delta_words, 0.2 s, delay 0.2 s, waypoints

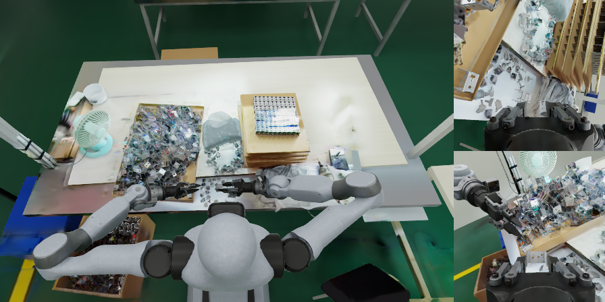R -38 1182 500, -91 39 16, 30 33 89, 34. L -151 1175 496, 83 46 33, 37 -88 30, 32. Camera 1319, -1 86 52, 100 1 0

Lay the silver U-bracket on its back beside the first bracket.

R right 7 down 6 near 6 tipnear 2 cw 1 tipright 6 close 34 L left 5 down 1 away 2 tipaway 1 tipleft 6 open 1
